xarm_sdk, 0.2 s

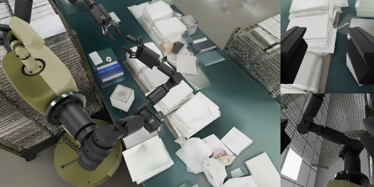R 451 -21 541, -25 93 27, -26 21 -94, 66. L 484 111 477, 5 -85 -53, -99 4 -16, 40. Camera -12 -624 1235, 36 38 -85, 73 -69 0
right.set_servo_cartesian([451.1, -20.6, 540.6, -73.9, 11.0, 18.0])
right.set_gripper_position(725)
left.set_servo_cartesian([483.8, 111.2, 476.6, -163.0, -56.7, -106.9])
left.set_gripper_position(436)

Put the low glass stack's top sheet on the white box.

right.set_servo_cartesian([450.3, -18.4, 541.0, -73.9, 11.1, 18.1])
right.set_gripper_position(755)
left.set_servo_cartesian([468.4, 100.3, 511.0, -171.9, -61.7, -98.2])
left.set_gripper_position(466)
